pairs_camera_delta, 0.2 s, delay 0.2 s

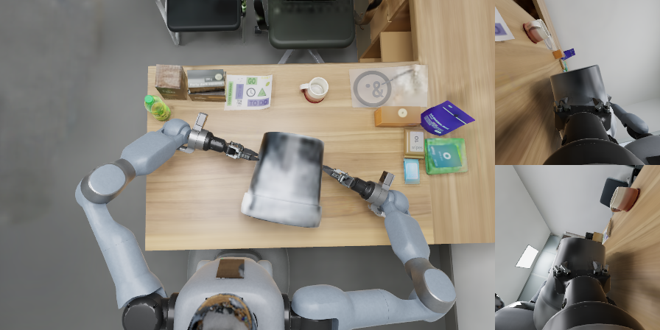R 264 9 1168, -90 -44 -6, 2 -17 98, 80. L 35 -28 1164, 95 30 3, -3 21 -98, 80. Camera 2089, 0 -11 -99

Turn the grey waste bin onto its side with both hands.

R: position x=+4 y=+2 z=+13 rotation rx=-0.8 ry=-0.5 rz=+2.1 grip=-2 | L: position x=+8 y=+2 z=+13 rotation rx=-0.9 ry=+0.2 rz=-0.1 grip=-2
